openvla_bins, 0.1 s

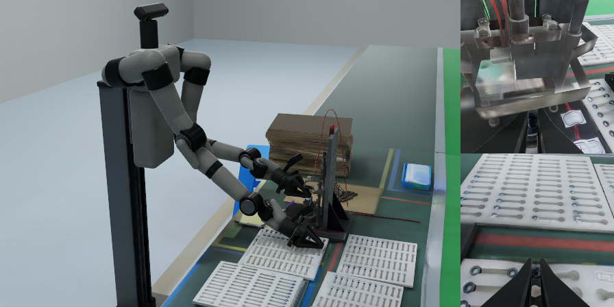R 276 282 1672, 87 49 -10, -29 32 -90, 8. L 261 139 1831, 77 52 -38, -57 28 -77, 8. Base. Camera 868, 0 -94 -34

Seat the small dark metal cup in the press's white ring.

128 128 128 128 128 128 0 129 128 128 128 128 127 0 128 128 128
